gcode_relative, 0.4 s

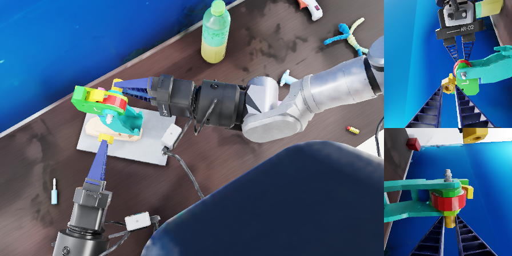R 458 -23 200, 60 80 0, 0 0 100, 20. L 358 55 227, 70 -71 11, 20 5 -98, 23. Camera 136 6 878, 25 -15 -96, -52 -85 0

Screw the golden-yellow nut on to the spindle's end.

T1 G91 G1 X0.0 Y0.0 Z0.0 A0.0 B0.0 C0.0 S0.0
T2 G91 G1 X14.3 Y-1.2 Z-14.9 A2.4 B1.9 C2.3 S0.0
